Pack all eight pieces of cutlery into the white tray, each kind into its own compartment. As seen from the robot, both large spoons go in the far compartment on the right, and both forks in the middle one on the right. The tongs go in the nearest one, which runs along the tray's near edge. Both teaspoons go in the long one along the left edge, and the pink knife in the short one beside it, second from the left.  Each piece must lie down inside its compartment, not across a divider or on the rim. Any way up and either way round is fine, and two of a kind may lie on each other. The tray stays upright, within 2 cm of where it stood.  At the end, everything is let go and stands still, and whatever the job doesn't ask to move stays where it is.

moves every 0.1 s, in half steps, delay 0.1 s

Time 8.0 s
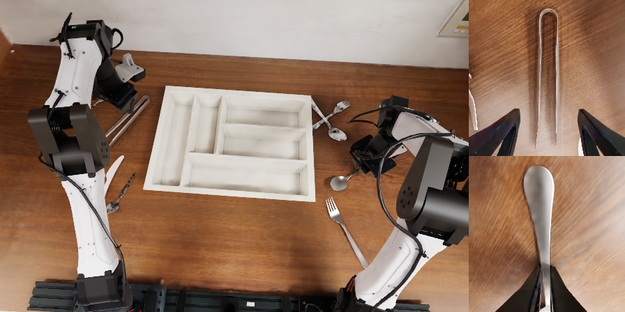C563 R590700343499600501551502414009 L425685381501600503585501447055

R496510478492500499491 L494504505
R496510478492500499491 L494504505
R498510478494500499491 L494506505
R498508480494500499491 L496504502
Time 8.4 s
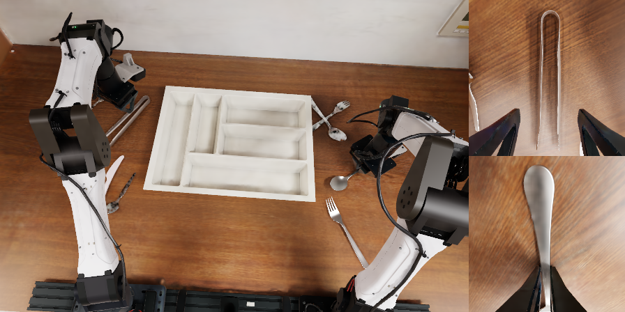C563 R590700343499600501551502414009 L425685382500600503585501447055

R496510478492500499491 L496504500
R498510478492500499491
R498508478494500499491
R498510480494500499491
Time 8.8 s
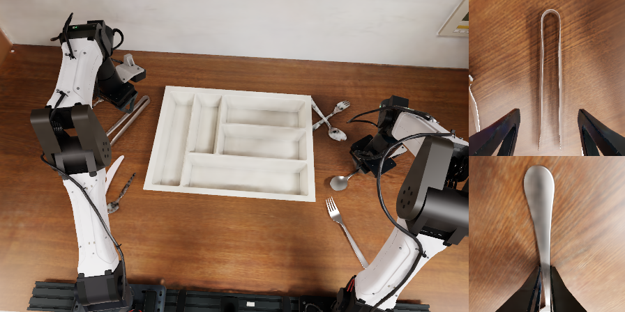C563 R590700343499600501551502414009 L424686382500600502584501446055

R496492478492500499491 L496516498
R496474478492500499491 L496532496498500498500
R499444484 L495546488494500499500
R500416498 L495550486492500499500
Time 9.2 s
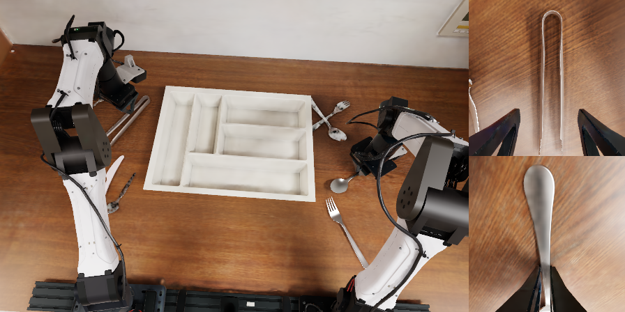C563 R590700339499600496551497414009 L424688382500600503584502445055

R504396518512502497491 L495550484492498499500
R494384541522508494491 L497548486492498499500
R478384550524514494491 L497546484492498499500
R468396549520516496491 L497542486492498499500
